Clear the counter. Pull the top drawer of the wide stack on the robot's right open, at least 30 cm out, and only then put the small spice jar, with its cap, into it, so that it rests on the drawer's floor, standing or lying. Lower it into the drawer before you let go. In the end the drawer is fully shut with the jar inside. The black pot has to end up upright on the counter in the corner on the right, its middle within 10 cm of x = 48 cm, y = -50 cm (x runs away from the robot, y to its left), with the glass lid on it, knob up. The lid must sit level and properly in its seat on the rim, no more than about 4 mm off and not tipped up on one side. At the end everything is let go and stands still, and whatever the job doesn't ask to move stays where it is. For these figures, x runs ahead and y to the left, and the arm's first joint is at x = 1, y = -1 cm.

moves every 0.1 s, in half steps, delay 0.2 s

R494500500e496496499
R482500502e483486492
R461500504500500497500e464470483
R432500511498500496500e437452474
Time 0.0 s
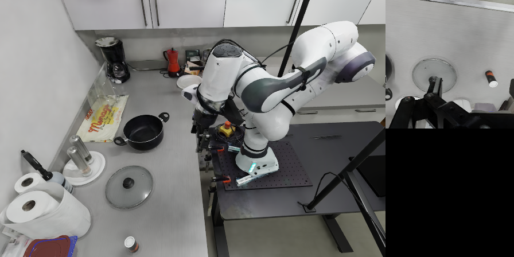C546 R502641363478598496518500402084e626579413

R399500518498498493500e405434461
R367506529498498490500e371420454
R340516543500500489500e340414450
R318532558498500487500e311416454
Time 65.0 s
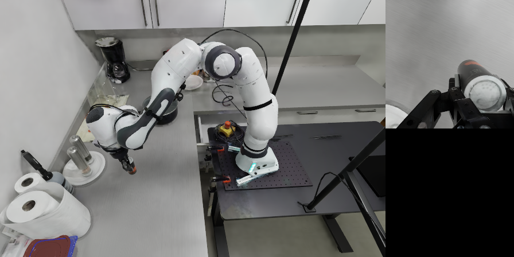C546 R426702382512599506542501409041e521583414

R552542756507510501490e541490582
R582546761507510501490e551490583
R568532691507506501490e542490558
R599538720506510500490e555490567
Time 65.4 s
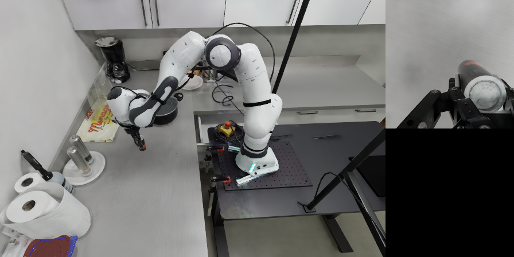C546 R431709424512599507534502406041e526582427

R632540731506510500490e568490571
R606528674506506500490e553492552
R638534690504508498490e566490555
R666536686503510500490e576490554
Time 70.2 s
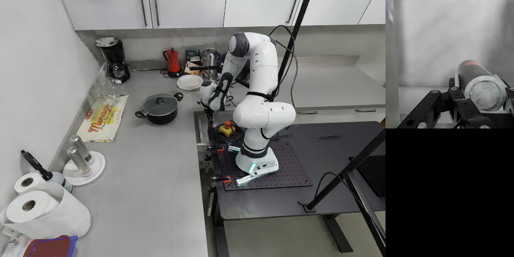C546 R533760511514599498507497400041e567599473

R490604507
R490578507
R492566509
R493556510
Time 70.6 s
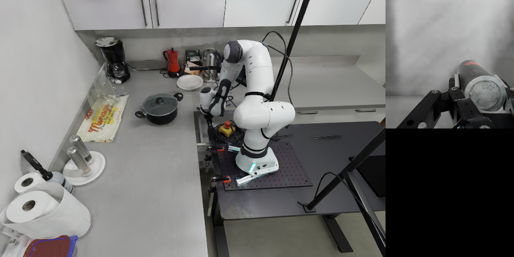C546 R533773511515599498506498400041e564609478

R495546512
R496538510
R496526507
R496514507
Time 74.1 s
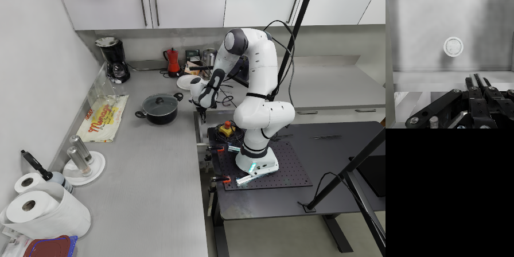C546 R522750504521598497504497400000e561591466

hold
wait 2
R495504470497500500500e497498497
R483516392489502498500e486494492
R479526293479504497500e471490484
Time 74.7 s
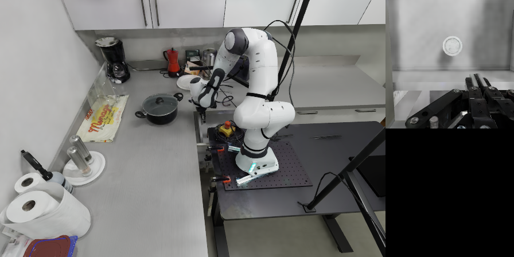C546 R521749504521598497505496400000e561591466

R486528217473508491500e459486476
R493518278480508492500e464488477
R506506293483508492500e464484475
R510498354491508495500e474484476
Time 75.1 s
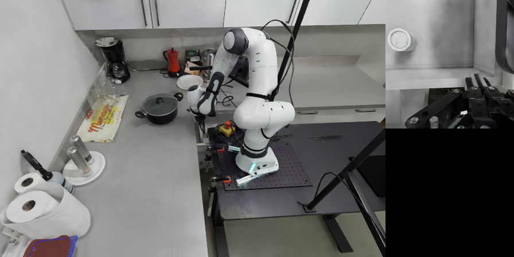C546 R520753476524596485504484401000e559590465

R506496408496508499500e484486482
R498496455501506501500
R490496490504506504500
R486498503506506505500
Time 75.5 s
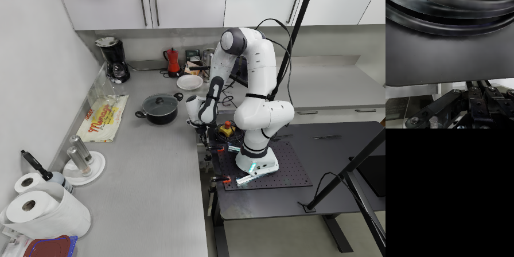C546 R523753452529593477502476403000e555589463

R485500505506506505500
R485500505504504504500
R489502503504504504500
R493502502
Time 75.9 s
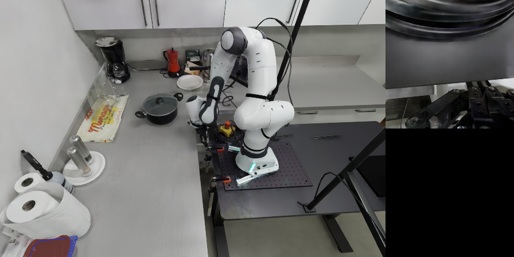C546 R522753451528593478500477403000e555588462

R497502503
hold
hold
hold
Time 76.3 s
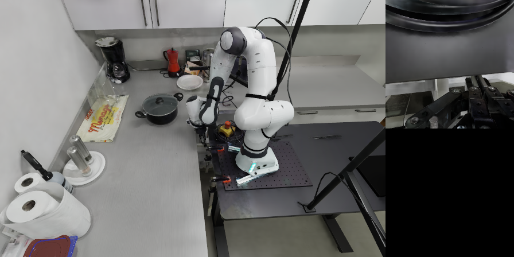C546 R521753452526594479499478402000e554588461

R501522501
R501542501
R500560500
R497576497
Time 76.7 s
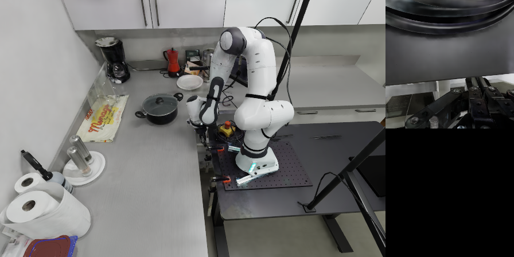C546 R521753452526594479499479402000e553588461

R492568509
R489556520
R488540530
R489528539
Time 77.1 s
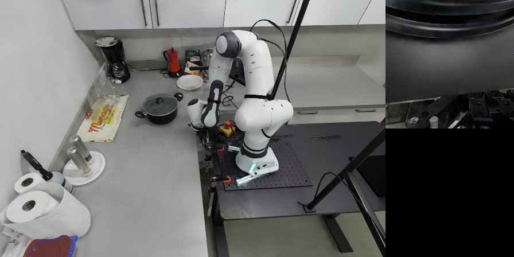C546 R523759452526594480499479402000e550592464

R492522555503494500500
R494518571508492500500
R495518596514490499500
R493516622521488501500
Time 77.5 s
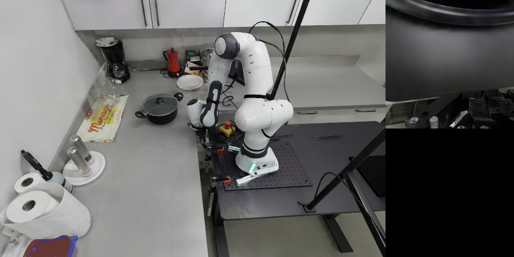C546 R521761456526595480498480402000e549595465

R493516622523490499500
R492514632525492499500
R491510633527492500500
R492510615524492500500
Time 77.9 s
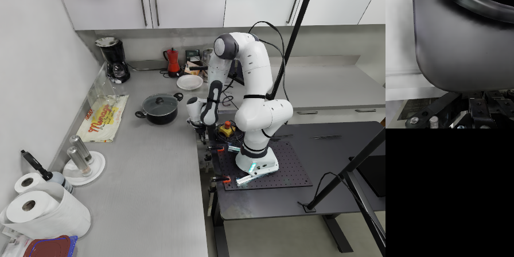C546 R521762466526596488502487401000e549595465

R493510613524490500500
R495512615524486498500
R497512601521486498500
R501518608520476494500
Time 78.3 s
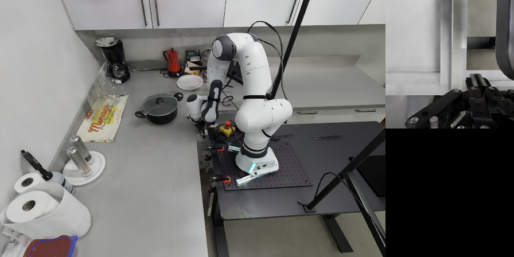C546 R520762481525597500506499400000e547595464

R506522614519468491500
R508526595515472490500
R514530597514466488500
R519534597512460484500
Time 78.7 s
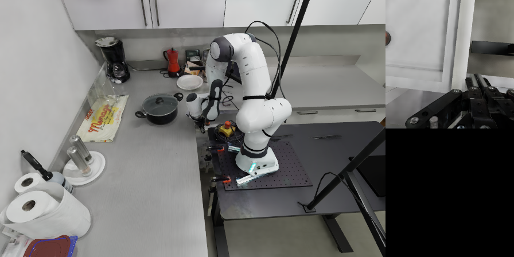C546 R520761492526596511516507402000e545596464

R528538599513452480500
R534542602513448477500
R538544603515446475500
R541542603513446474500
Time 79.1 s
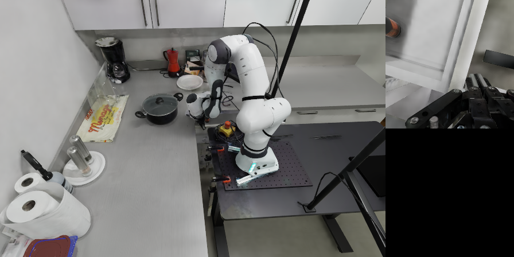C546 R521762502527594522534512407000e542598464

R544542603516446474500
R545542602516446474500
R545542599516446474500
R546542597516448474500
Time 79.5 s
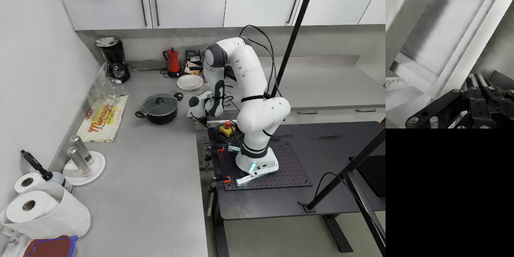C546 R526765512527590534558513419000e540602466

R545540596517448475500
R545540596516448477500
R545540596518448478500
R543540597519448479500
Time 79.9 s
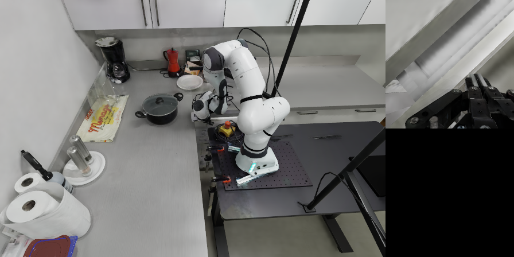C546 R531767521525585545578510438000e538606467

R540540595519452479500
R536538588519458482500
R530536580516466485500
R524534563512476490500
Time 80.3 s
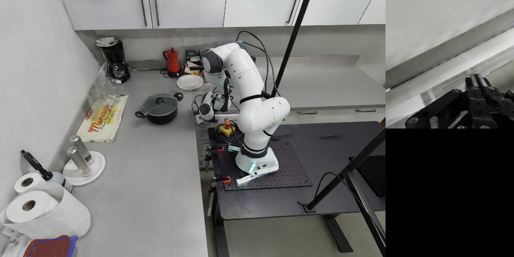C546 R537770530520581556592505460000e538610470

R521532554511480491500
R517530549510482493500
R517530546511482494500
R519530547511484494500
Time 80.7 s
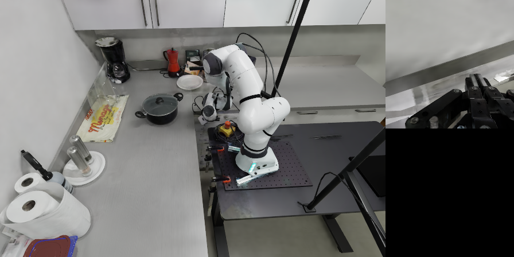C546 R539771535516578561596502473000e538613471

R520530549510484495500
R520530549510486495500
R519528547510488495500
R516526545510492498500
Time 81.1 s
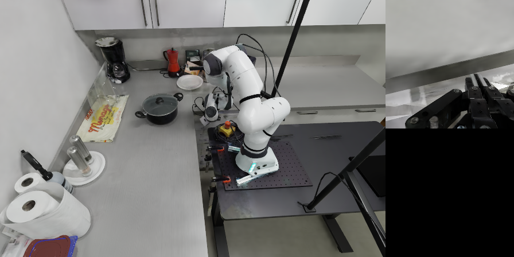C546 R540772537513576563598499481000e539614472

R513524539510494498500
R511524535508496500500
R510524531508498500500
R510524531508498500500
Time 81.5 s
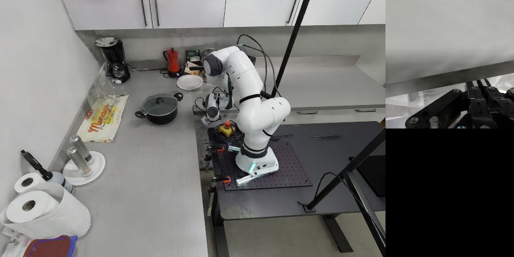C546 R541772539512576564599498484000e540615473

R510524531508498500500
R507522528506498500500
R504518525
R502514524
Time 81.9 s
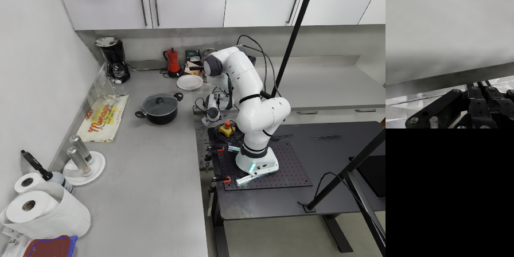C546 R542773540512575565599498485000e540616473

R501512525
R501510525
R500508524
R500506524
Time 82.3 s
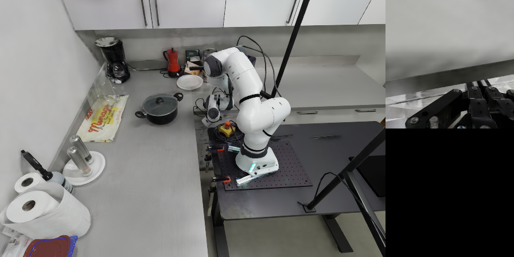C546 R543774540512575565599497485000e540617474

R495492512
R492478500
R484452477506500503514
R478426453506500503508
R473400429504500501540
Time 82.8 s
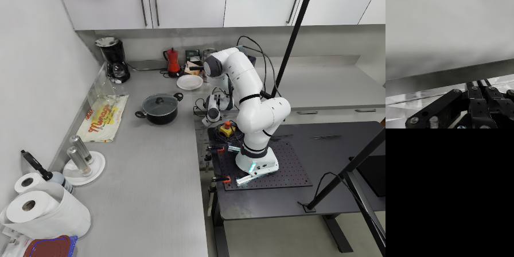C546 R543774540512575565599497485001e540616473

R471386408503500500535
R475380392503502500540
R479380385501502499540
R491408407500502497540
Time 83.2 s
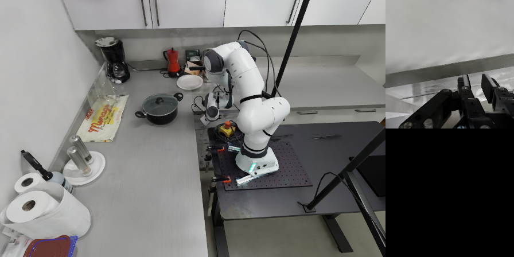C546 R538764535510574567599499486024e539607469

R502438433501500496540
R511464459501500496538
R516484474500502494530
R515492478500502494521
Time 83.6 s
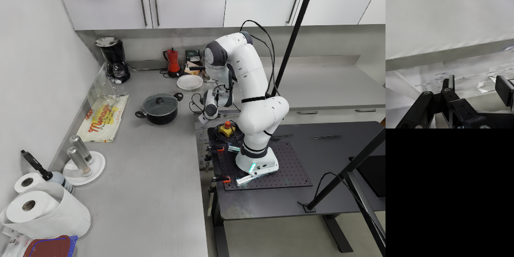C546 R535753525509574567599501486059e539595460

R512494481500502494512
R508494483
R501492487
R497494494
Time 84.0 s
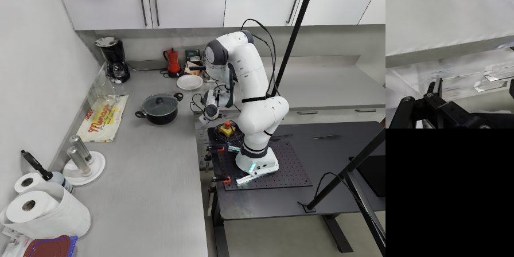C546 R537752523511574567599499485084e540594459

R496494499
hold
hold
hold
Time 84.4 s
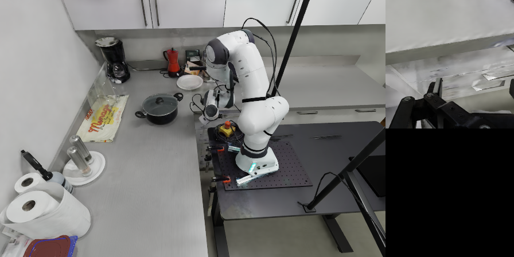C546 R537751521511573567599498485084e540593459

R500504500
R500504500
R500504500
R500504500
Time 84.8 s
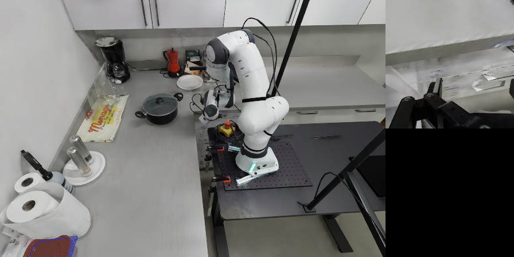C546 R536750522511573567599498485084e540592458

R500504500
R500504500
R500504500
R500504500
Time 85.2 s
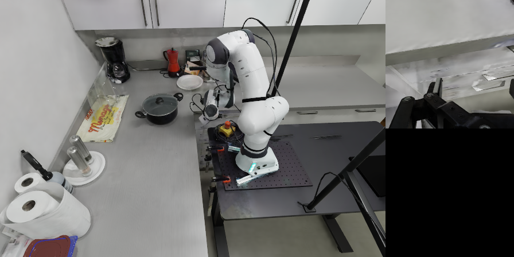C546 R536750522511573567599498485084e540592458

R500504500
R500504500
R500504500
R500504500
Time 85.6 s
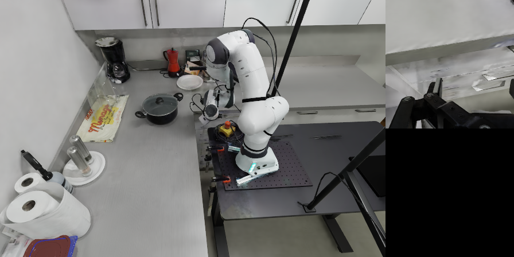C546 R536750522511573567599499485084e540592458

R500504500
done
